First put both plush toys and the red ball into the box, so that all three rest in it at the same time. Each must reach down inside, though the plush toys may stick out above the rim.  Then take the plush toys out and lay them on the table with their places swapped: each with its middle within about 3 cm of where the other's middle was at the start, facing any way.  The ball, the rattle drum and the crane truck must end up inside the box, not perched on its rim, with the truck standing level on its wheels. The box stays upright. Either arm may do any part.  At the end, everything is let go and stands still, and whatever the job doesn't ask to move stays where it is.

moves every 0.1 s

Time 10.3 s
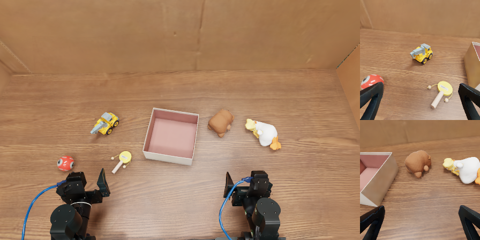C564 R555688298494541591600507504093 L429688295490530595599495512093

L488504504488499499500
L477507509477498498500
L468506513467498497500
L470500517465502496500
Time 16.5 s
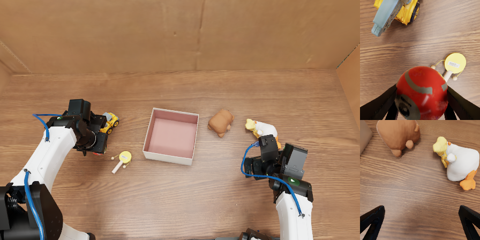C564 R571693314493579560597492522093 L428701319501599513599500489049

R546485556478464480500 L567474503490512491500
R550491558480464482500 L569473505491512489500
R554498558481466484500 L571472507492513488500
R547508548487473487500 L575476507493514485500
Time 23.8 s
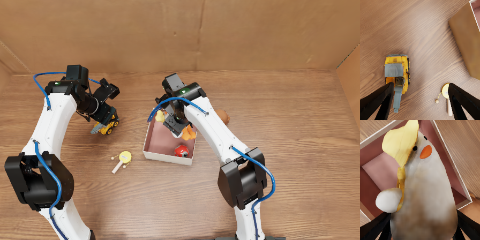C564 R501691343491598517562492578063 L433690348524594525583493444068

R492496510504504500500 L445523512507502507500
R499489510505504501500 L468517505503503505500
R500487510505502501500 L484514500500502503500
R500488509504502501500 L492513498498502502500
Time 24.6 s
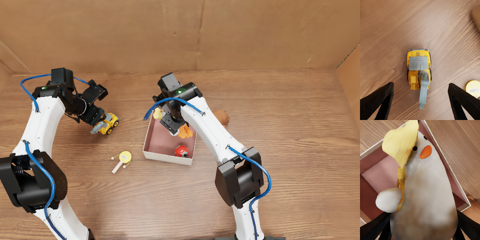C564 R499690345491598520565490575063 L424693351521593530581500442068

R501497502 L495511499
R502498501 L497509499
L498505499
hold
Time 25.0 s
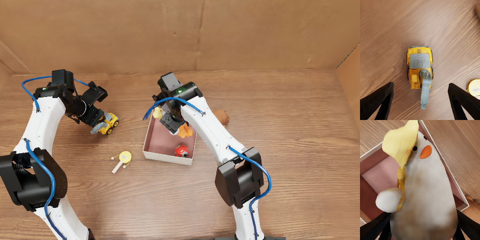C564 R499689345491597521565490575063 L422695350521594528582500442068

hold
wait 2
R501515502500499501500
R501530504500499502500
R503545501
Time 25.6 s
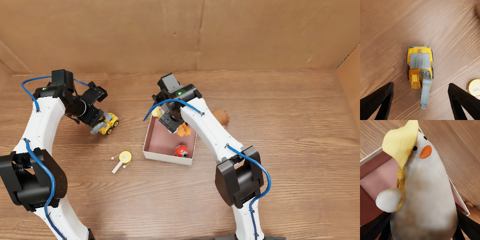C564 R498692348489596525565488575063 L422695350520594528582500442068

R506552495496499499500
R508550495496499499500
R511550494496499499500
R514546494495499499500
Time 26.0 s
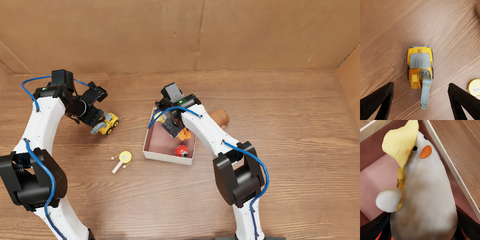C564 R499705349488596526566488574063 L422695350520594528582500442068

R515542495495499498500
R511531495496499499500
R507522494496498499500
R505517493496498499500
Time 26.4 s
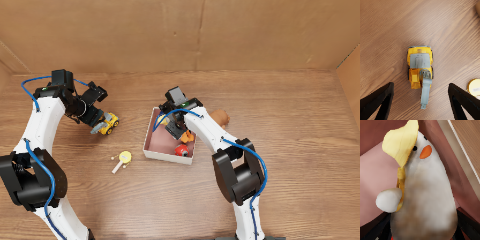C564 R502711349489596525566488574063 L422695350520594528582500442068

R504515493496498499500
R504516493496499499500
R504516493496499499500
R503514494497499500518
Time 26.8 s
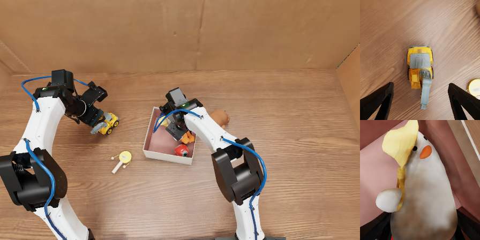C564 R503713348490597523565489575066 L422695350520594528582500442068

R501509496498499500518
R500503498499499500510
hold
hold
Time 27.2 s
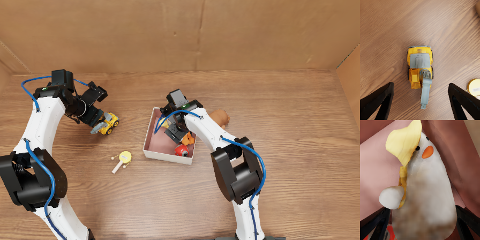C564 R503714348490597522565490576080 L422695350520594528582500442068

hold
R497486503502500501500
R495470507505500503500
R495457505505500503500
R495443504506500503500
R502431506508506503500
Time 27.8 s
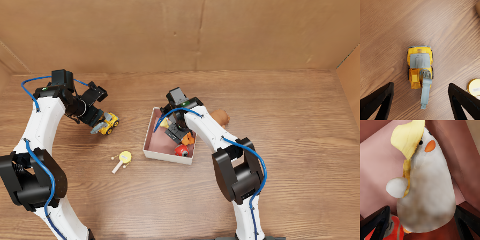C564 R504710346491598518564492576080 L422695350520594528582500442068

R507422510510511503500
R520437511510527504500
R531457510508541505500
R540473507506551506505
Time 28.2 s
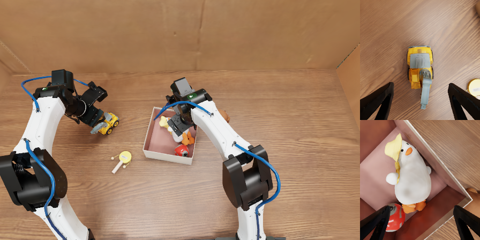C564 R509698348493597523581492558081 L422695350520594528582500442068

R542483504504555507505
R540484504505557508506
R539480506507557509500
R541476507510558510505
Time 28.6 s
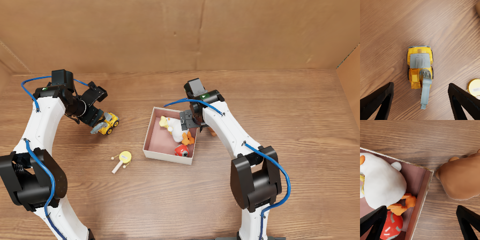C564 R523699348500597524600498508088 L422695350520594528582500442068

R542473508512558510500
R546475507513558510500
R548478507514558510500
R548488506513550509500
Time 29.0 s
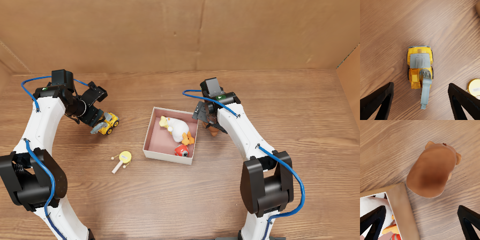C564 R537698351506595530589509455090 L422695350520594528582500442068

R546496505512542507500
R531494502509528504500
R517488500506516502500
R507481502506509500500
